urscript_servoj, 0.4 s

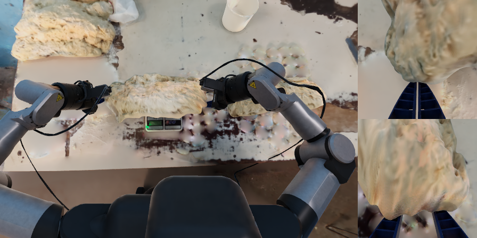R joints -57 -59 43 -91 84 -70 46, 430 -107 73, 8 56 -83, 99 -16 -1, 45. L joints -54 89 -56 -97 -76 -54 -31, 431 311 67, 27 -32 -91, -94 -27 -19, 3. Camera 152 6 906, 22 -1 -97, 0 -100 1
servoj([-1.0017, -1.0233, 0.7444, -1.5966, 1.4731, -1.2167, 0.8009]) # right
rq_move(144) # right
servoj([-0.9404, 1.5510, -0.9785, -1.6848, -1.3316, -0.9350, -0.5430]) # left
rq_move(249) # left

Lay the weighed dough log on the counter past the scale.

servoj([-1.0558, -0.9513, 0.8292, -1.9080, 1.6441, -1.1286, 1.1961]) # right
rq_move(142) # right
servoj([-0.7267, 1.7916, -0.9405, -1.6748, -0.9743, -0.8526, -0.1406]) # left
rq_move(250) # left
